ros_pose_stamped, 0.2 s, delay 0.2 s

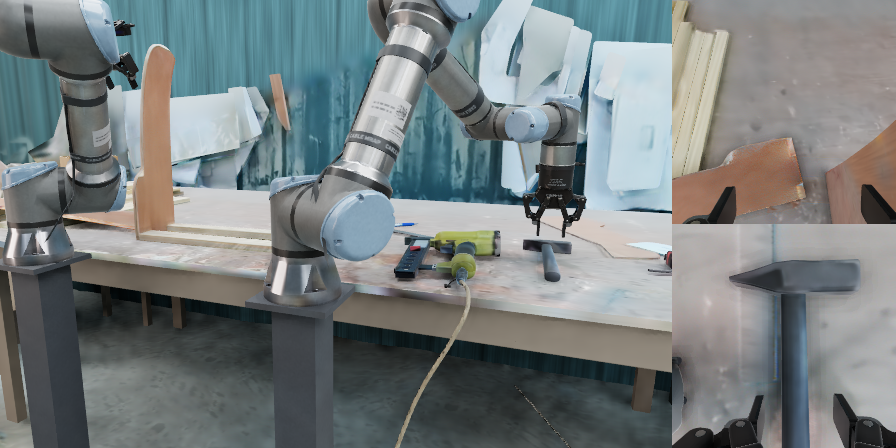R 456 -809 74, 10 0 -99, 1 -100 0, 53. L 374 408 438, 50 0 -86, -1 -100 -1, 88. Camera -825 -745 328, 91 35 -20, 36 -93 0
right_pose: {position: {x: 0.4562, y: -0.8087, z: 0.0738}, orientation: {x: 0.999, y: 0.005, z: 0.052, w: 0.001}}
right_gripper: {position: 0.0533}
left_pose: {position: {x: 0.3736, y: 0.4078, z: 0.4379}, orientation: {x: -0.966, y: 0.006, z: -0.260, w: 0.003}}
left_gripper: {position: 0.0876}

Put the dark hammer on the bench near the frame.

right_pose: {position: {x: 0.4705, y: -0.8072, z: 0.0369}, orientation: {x: 0.999, y: 0.005, z: 0.051, w: 0.001}}
right_gripper: {position: 0.0535}
